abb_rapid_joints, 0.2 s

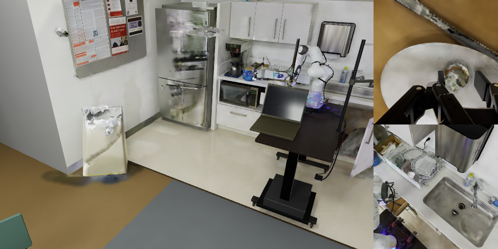R joints 34 50 18 -119 -95 151 90, 319 409 -128, 34 -4 -94, -65 71 -26, 44. Camera -3036 -241 1180, 76 45 -46, 51 -86 0
MoveAbsJ [33.7,50.3,17.9,-118.8,-95.3,150.9,90.0], vmax, fine, tool0;
g_MoveTo 43.7;

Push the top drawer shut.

MoveAbsJ [32.5,42.9,21.1,-124.7,-89.7,149.8,86.4], vmax, fine, tool0;
g_MoveTo 50.0;
